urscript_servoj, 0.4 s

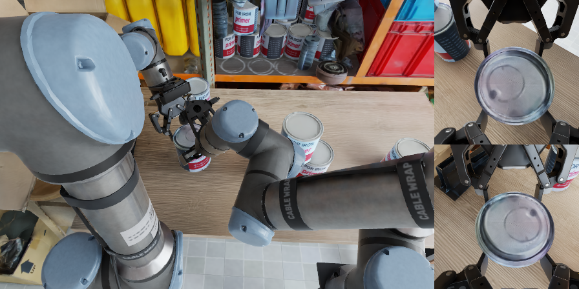R joints -16 -90 -135 -18 74 29, 334 100 124, 38 32 -87, 65 -76 0, 76. L joints -81 -98 -112 -87 75 151, 397 152 122, -38 -33 -86, -65 76 0, 77. Camera -109 4 754, 60 6 -80, 6 -100 -3
servoj([-0.2861, -1.5776, -2.3635, -0.3206, 1.2960, 0.5124]) # right
rq_move(32) # right
servoj([-1.4221, -1.7029, -1.9549, -1.5119, 1.3021, 2.6407]) # left
rq_move(32) # left

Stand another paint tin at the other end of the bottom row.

servoj([-0.2326, -1.5096, -2.4034, -0.4108, 1.1919, 0.7478]) # right
rq_move(34) # right
servoj([-1.5489, -1.7591, -1.8833, -1.5588, 1.3255, 2.7044]) # left
rq_move(33) # left
